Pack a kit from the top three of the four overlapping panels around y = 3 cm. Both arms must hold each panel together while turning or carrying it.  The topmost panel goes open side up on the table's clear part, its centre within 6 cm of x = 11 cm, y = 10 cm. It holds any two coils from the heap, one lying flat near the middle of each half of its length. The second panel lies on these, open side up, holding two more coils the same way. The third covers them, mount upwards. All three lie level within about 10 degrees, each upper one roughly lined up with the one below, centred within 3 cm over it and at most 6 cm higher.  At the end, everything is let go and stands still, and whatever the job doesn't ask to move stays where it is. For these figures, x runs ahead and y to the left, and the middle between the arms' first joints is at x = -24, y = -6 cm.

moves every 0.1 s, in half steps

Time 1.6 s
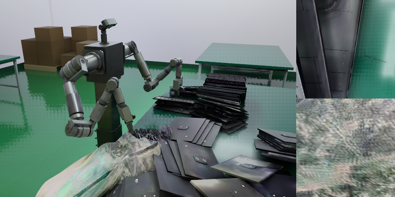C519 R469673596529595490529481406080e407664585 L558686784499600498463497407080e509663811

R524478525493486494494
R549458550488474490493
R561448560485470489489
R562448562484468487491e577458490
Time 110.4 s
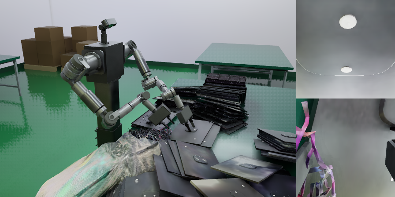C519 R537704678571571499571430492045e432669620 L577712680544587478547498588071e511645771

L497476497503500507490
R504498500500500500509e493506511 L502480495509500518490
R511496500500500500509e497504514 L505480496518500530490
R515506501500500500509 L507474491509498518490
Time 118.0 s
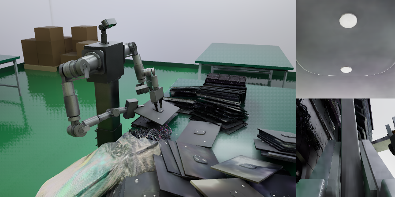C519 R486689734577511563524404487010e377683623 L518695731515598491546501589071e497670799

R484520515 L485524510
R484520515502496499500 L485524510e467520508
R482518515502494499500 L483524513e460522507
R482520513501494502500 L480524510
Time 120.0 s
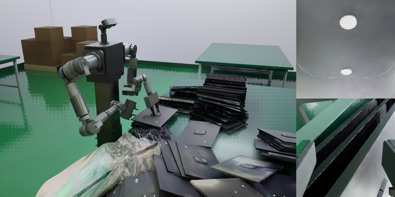C519 R472705743550552570541415534041e398682619 L513706737531594484547500588071e466683810

R490488502497494503500 L491516493496500495490
R489480500495494504500e485506523 L493522494493502488490
R494472500e471510532 L493520505498502490490
R497470499 L495514504500502496490e442504500
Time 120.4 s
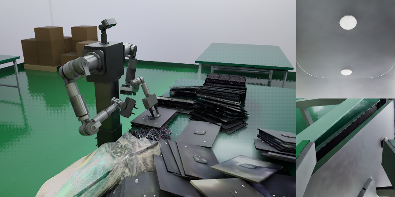C519 R471702742546555570541417538041e396682623 L513709737537591481547500588071e461684814

R497472497499500503500 L499508498498502494490e436504490
R499470496e486504526 L493510498
R500478500e474506529 L495508498
R501492502 L499504498501502497514e474500493
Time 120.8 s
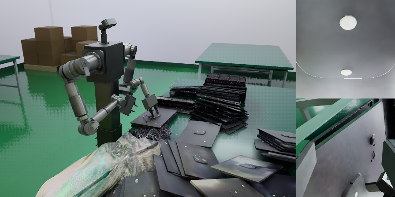C519 R470697741546556569542418538041e394683626 L513710737538590479547500588073e454684814

L499502498499502498510e476500492
L497502497
hold
hold
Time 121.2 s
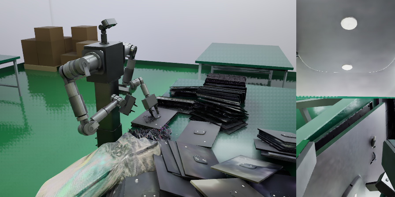C519 R470697742546556569542418538041e394683626 L512710737539590479547501588080e452684813

hold
R496474484 L502476499505500507500
R495450470 L504452499507500514500
R497428452 L516416485507500519500
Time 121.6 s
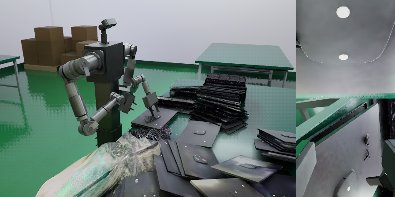C519 R469690738545556570542418539041e394683625 L512704738531594484547499588080e456683804

R499414441e518494480 L522396485510500522500
R504448464e510496492 L522428479502498510500
R505486492 L512474487e530492484
Le517500511
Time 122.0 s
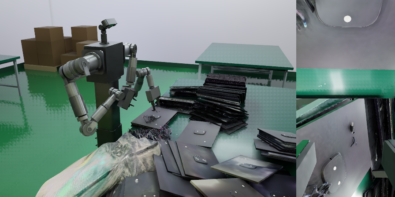C519 R469680732546555570542417538041e396682623 L515693736524596487546501589080e465679790

hold
hold
hold
hold
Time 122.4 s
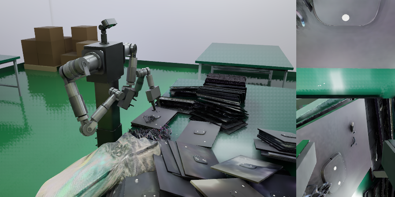C519 R469680732546555570542417538041e396682623 L515693736524596487547500588080e466679790

hold
hold
hold
hold
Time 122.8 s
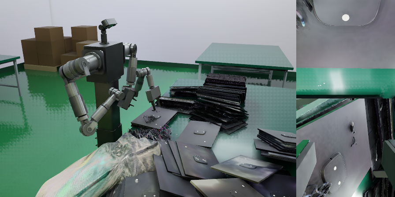C519 R469681732546555570542417538041e396682623 L515693736524596487547500588080e466679790

hold
hold
hold
hold
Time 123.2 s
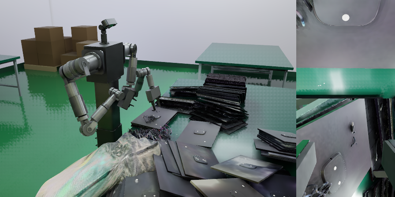C519 R469681732546555570542417538041e396682623 L515693736524596487547500588080e466679790

done
